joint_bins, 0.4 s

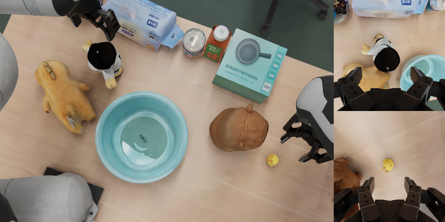R joints -6 -1 -1 -147 8 123 -31, 338 -270 117, -38 17 -91, -45 -89 3, 55. L joints 25 -14 -17 -140 -10 117 -24, 409 290 243, -14 -11 -98, -11 -99 12, 85. Camera 147 8 1008, 18 7 -98, 35 -94 0

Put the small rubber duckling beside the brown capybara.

done
